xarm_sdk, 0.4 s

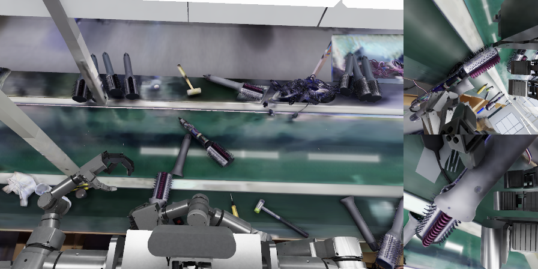R 209 186 89, 39 -10 -92, -15 -99 4, 30, tips -58 -69 134, -70 -117 137, -37 -113 120, -6 -90 65. L 336 313 190, -53 -66 -53, 83 -55 -14, 66, tips -58 75 134, -70 147 128, -49 175 130, -11 105 32. Camera -14 -9 1227, 48 -1 -87, 3 -100 2
right.set_servo_cartesian([209.0, 185.6, 88.9, 177.5, -23.6, -7.9])
right.set_gripper_position(205)
right.move_thumb(-58.5, -69.5, 134.0)
right.move_index(-70.3, -117.4, 137.1)
right.move_middle(-36.6, -112.7, 120.0)
right.move_ring(-5.5, -90.3, 64.9)
left.set_servo_cartesian([335.8, 312.9, 189.9, -165.3, 57.0, 68.9])
left.set_gripper_position(435)
left.move_thumb(-57.6, 74.6, 134.4)
left.move_index(-69.7, 146.7, 128.0)
left.move_middle(-48.9, 175.3, 130.1)
left.move_ring(-11.1, 104.9, 32.4)

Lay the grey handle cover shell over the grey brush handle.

right.set_servo_cartesian([209.6, 185.5, 83.6, 177.6, -23.3, -7.9])
right.set_gripper_position(195)
right.move_index(-69.9, -116.6, 136.6)
right.move_middle(-36.4, -112.2, 119.5)
right.move_ring(-5.5, -90.3, 64.8)
left.set_servo_cartesian([335.8, 312.8, 190.0, -165.3, 57.0, 68.9])
left.set_gripper_position(442)
left.move_thumb(-57.5, 74.7, 134.3)
left.move_index(-69.4, 146.2, 127.9)
left.move_middle(-48.6, 174.7, 130.0)
left.move_ring(-11.2, 104.9, 32.3)
